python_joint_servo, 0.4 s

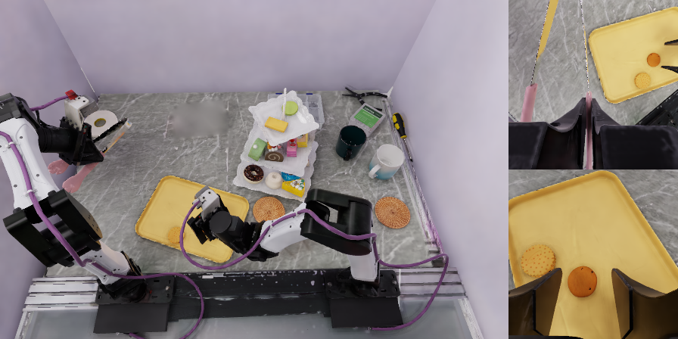R joints 75 112 48 41 26 11, 189 139 65, 63 69 -35, 73 -68 -1, 60. L joints 33 89 94 -86 43 63, 279 376 257, 46 -52 -72, -60 -78 18, 5. Camera -192 7 941, 52 -3 -85, -3 -100 2
right.servo_j([1.308, 1.948, 0.840, 0.713, 0.449, 0.187])
right.gripper.move(0.060)
left.servo_j([0.577, 1.557, 1.635, -1.507, 0.757, 1.103])
left.gripper.move(0.005)

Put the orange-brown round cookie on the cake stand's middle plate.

right.servo_j([1.321, 1.971, 0.833, 0.764, 0.433, 0.181])
left.gripper.move(0.000)
